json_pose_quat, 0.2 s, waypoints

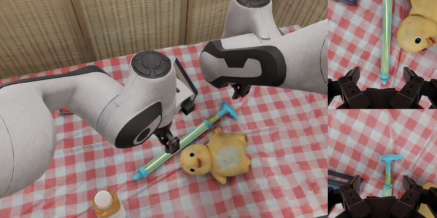R 571 -258 144, 3 -2 -100, -89 -45 -2, 78. L 446 -26 149, 3 -3 -100, -88 -47 -1, 79. Camera 117 31 867, 50 -11 -86, -22 -98 0
{"right": {"position": [0.571, -0.258, 0.144], "rotation": [0.002, 0.852, -0.524, 0.017], "gripper": 0.078}, "left": {"position": [0.446, -0.026, 0.149], "rotation": [0.004, 0.856, -0.516, 0.020], "gripper": 0.079}}

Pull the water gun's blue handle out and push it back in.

{"right": {"position": [0.559, -0.258, 0.154], "rotation": [-0.002, 0.854, -0.520, 0.000], "gripper": 0.085}, "left": {"position": [0.433, -0.016, 0.154], "rotation": [0.000, 0.854, -0.520, -0.001], "gripper": 0.085}}
